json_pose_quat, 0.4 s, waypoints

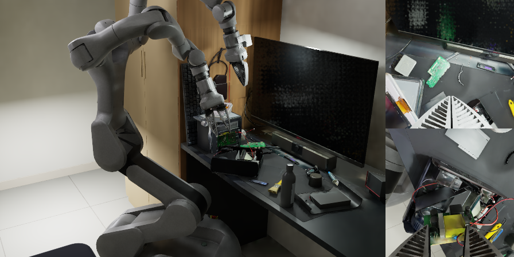R 479 89 163, 43 -14 -89, 79 54 29, 47. L 522 280 338, 26 15 -95, 85 -51 16, 0. Camera 964 -1600 818, -32 88 -34, 94 35 0
{"right": {"position": [0.479, 0.089, 0.163], "rotation": [0.227, 0.479, 0.847, 0.044], "gripper": 0.047}, "left": {"position": [0.522, 0.280, 0.338], "rotation": [0.002, 0.854, 0.497, 0.154], "gripper": 0.000}}

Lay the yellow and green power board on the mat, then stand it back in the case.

{"right": {"position": [0.454, 0.087, 0.143], "rotation": [0.278, 0.342, 0.897, -0.025], "gripper": 0.006}, "left": {"position": [0.522, 0.280, 0.337], "rotation": [0.002, 0.854, 0.498, 0.154]}}
